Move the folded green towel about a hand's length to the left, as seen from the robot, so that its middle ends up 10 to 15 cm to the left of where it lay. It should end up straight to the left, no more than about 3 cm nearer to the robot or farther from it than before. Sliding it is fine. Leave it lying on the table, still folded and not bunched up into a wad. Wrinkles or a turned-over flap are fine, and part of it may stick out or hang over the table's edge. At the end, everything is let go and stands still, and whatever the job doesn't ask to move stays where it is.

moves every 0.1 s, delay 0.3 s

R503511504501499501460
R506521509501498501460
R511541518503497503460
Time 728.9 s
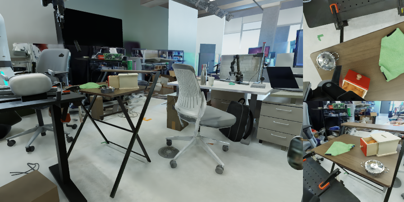C514 R349438551514597482447523582089e275368462

R515557525504496504460
R519572531505494506460
R520581534505493507460
R522585536505493508460
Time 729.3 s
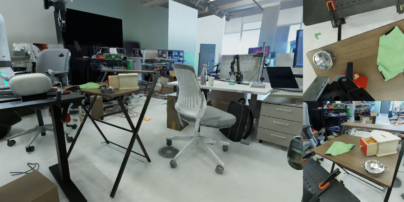C514 R351444553514598484446522581059e277367464

R523585537505493508466
R525585537506493508476
R526584537506493507487
R526580535505493507500
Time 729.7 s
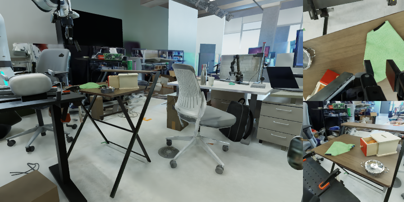C514 R356468563511599489441515579018e288365473

R526576534505493506500
R525564531504494504500
R525555529503494503500
R521540523502495502500
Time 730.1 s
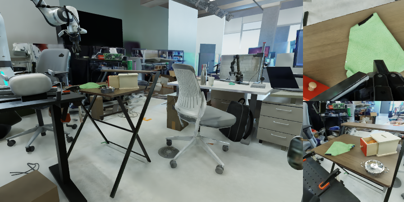C514 R361493573504600496436506576000e304366488

R519529519502495501500
R515516513501496500500
R513506508501497500500
R511500505
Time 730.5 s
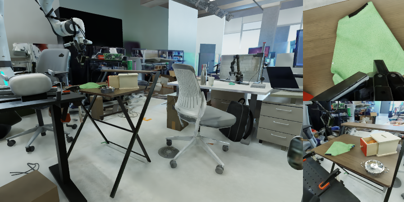C514 R365509579500600499433501574000e317371499

R510498504
R509498503
R508499502
R507500501
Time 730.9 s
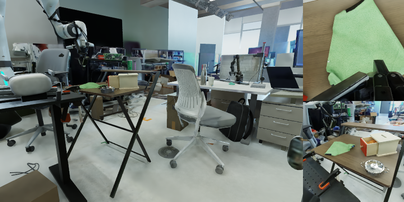C514 R366512581499600500432499573000e321374502

R505501500
R503501500
hold
hold
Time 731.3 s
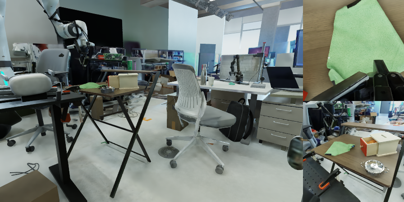C514 R368512582499600500431499572000e321374502

hold
hold
hold
R502509501
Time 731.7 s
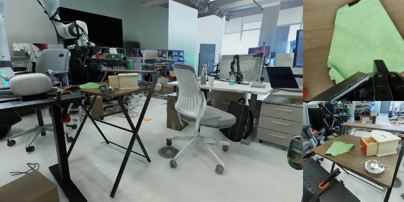C514 R369512582499600500430500572000e322374502

R506518502
R511534503
R514546506
R515554507
R515557509
R512558510
R510557511
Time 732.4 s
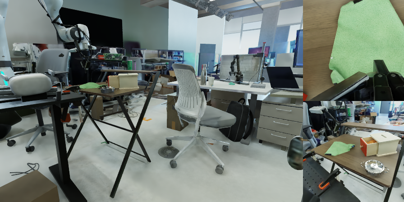C514 R371520581500600500429500571000e327378506

R506547510500503499500
R503537510500503499500
R501525509500503498500
R500517508501503498500
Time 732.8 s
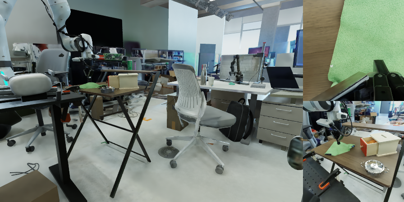C514 R375537582499600500429499570000e336387513

R500511507501503498500
R500508505501503499500
R500504504500503499500
R499503504500503499500
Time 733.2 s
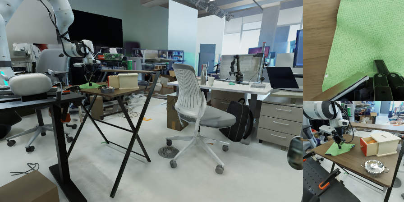C514 R376546583499600499429499570000e340393518

R499503503500503499500
R498503503500503499500
R498503503500503499500
R498503503500503499500
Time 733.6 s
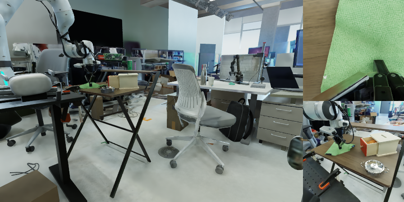C514 R376546583499600500429499570000e340394518

R498503503
R498503503
R499503502
R499503501
R499503500
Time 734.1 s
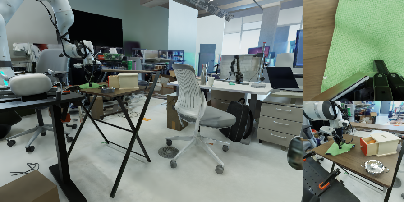C514 R376546584499600500430500572000e340394519

R499502500
R499502500
R499502500
R499502500
R499502500
R499502500
R499502500
R499502500
R495502504
R491501508
R481501517
R472502525
R465502532
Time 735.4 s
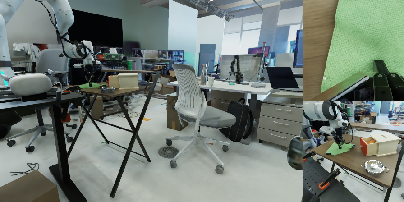C514 R376546584500600500431500572000e339394520

R461502535
R461502534
R463502531
R470502524
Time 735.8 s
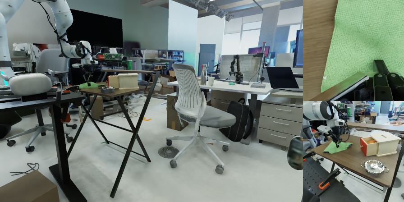C514 R369546592500600501431500572000e336395523

R476502519
R484502511
R489502506
R493502501
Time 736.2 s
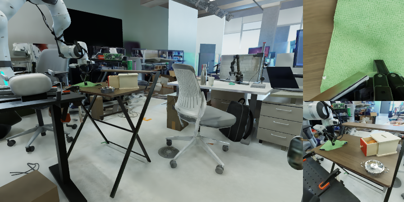C514 R358546603501600502430499572000e332396528

R496502498
R496501497
R497501496
R497501496
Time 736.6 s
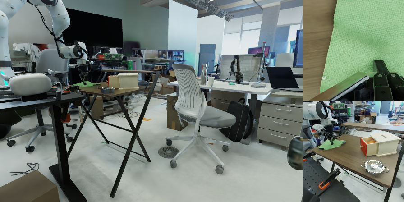C514 R355546606501600502431499572000e330397529

R497501496
R497501496
R497501496
R497501496
R497501496
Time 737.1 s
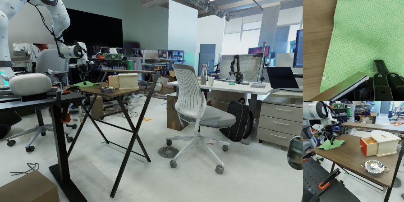C514 R355547606501600501431500572000e330397530

R497501497
R497501497
R497501497
R497491497500500501540
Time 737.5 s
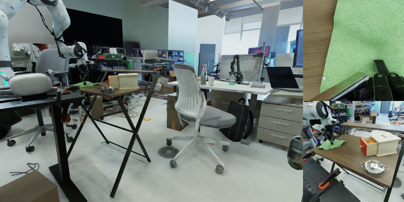C514 R355546606501600500430500572000e330397530

R497481497500500501540
R495460495500500501540
R494439494501500501540
R491417490502501500540
R494426488502500500540
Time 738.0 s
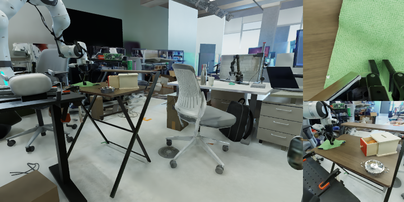C514 R354546605500600499430501572018e330396529

R490421480502500499540
R487427475502499500537
R484430473502499500527
R487440475502498500518
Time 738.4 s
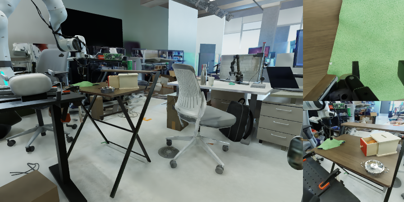C514 R352532606500600498431501573056e326389523

R490451477502498499508
R495466481502498500500
R498477485503498500500
R500484489503498500500
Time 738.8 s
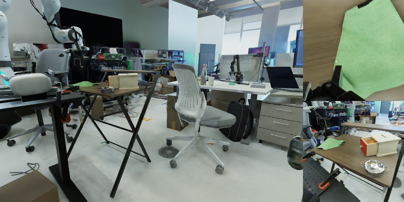C514 R348516602500600498432501573089e321380515

R502486491503498500500
R502486493503498500500
R502485494503498500500
R502486495503498500500
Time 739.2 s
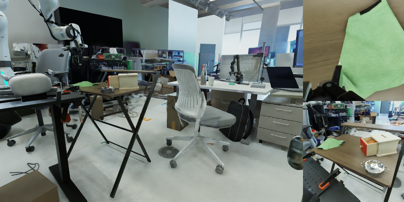C514 R347513600500600497432502573088e318377511

R501488497503498499500
R500493499
R500497500
hold
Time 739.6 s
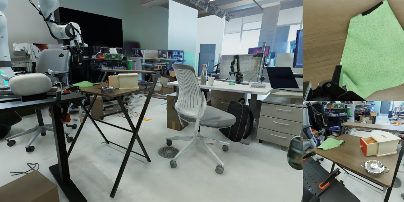C514 R347511598499600498431500573088e317376509

R500503502
R501503503
R501503503
R501502503
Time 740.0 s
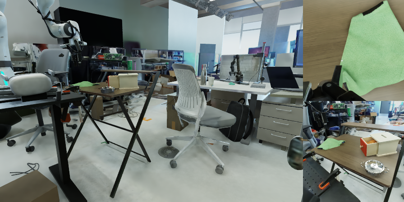C514 R347509598500600500430500572088e316374507

R501503503
R501503503
R501503503
R501502503
R501501503
R502500503
R501500502
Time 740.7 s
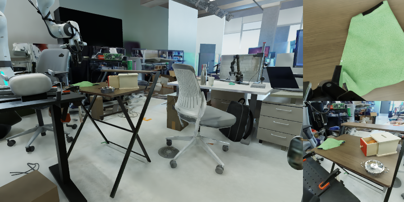C514 R347509598500600500430500572088e316374507

hold
hold
hold
hold
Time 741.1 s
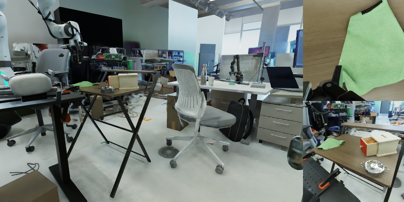C514 R347509598500600501430500572088e316375507

hold
hold
hold
hold
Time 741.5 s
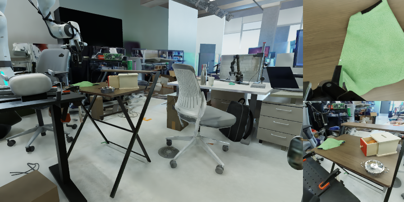C514 R347509599500600501430499572088e316375508

hold
hold
hold
hold
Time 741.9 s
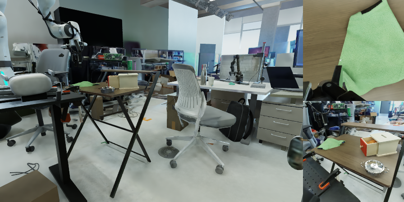C514 R347509599500600501430499572088e316375508

hold
hold
hold
hold
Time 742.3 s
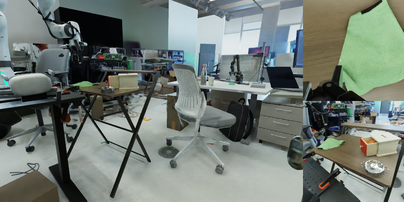C514 R347509599500600501430499572088e316375508

done
